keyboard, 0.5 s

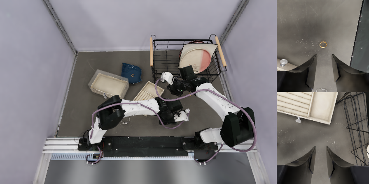R 181 813 451, -50 79 36, 38 -17 91, 26. L 134 897 290, 36 93 -1, -6 1 -100, 37. Camera 946, -3 88 48, 100 3 0

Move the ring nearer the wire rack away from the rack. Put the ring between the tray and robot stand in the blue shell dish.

R> d41 f12 w5 i2 e19 j4 z5 L> d1
